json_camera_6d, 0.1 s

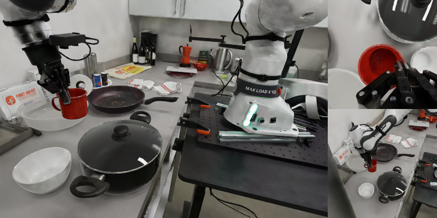R -298 -29 512, 20 87 45, 5 45 -89, 5. Camera 434, 7 -89 -46
{"arm": {"position": [-0.298, -0.029, 0.512], "rotation": [0.979, -0.197, -0.046, 0.049, 0.451, -0.891], "gripper": 0.005}}

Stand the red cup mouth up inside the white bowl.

{"arm": {"position": [-0.333, 0.001, 0.459], "rotation": [0.933, -0.325, 0.157, 0.301, 0.459, -0.836], "gripper": 0.000}}
